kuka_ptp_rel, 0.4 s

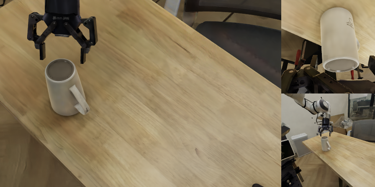R joints 59 66 -44 -68 31 85 159, 509 294 128, -45 -35 -82, 60 -80 1, 84. Camera 196 -247 894, 40 39 -83, 69 -72 0

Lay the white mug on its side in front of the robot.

PTP_REL {A1 -0.07, A2 0.77, A3 0.98, A4 -1.04, A5 -0.16, A6 0.99, A7 -0.16}
